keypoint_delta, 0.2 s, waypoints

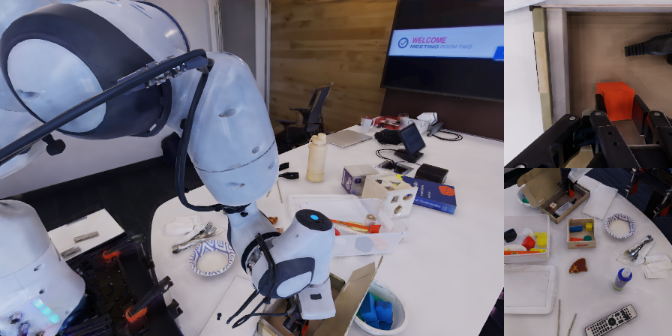R 114 636 364, 0 100 0, 65 0 76, 30. Camera 670, -1 46 89, 100 1 0

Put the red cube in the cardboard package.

R500500500491500489510500511
